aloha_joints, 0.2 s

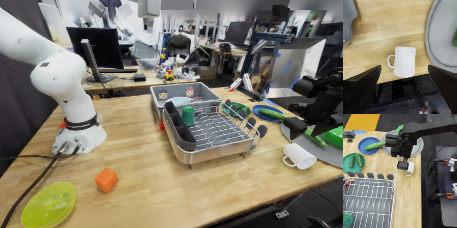R joints -5 107 86 -68 6 5, 346 -44 130, 1 -10 -99, -16 -98 10, 86. Camera 113 576 493, 79 -25 -56, -29 -96 2
[-0.079, 1.861, 1.495, -1.190, 0.097, 0.083, 1.00]

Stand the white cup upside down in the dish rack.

[-0.161, 2.124, 1.815, -1.476, 0.009, 0.028, 1.00]
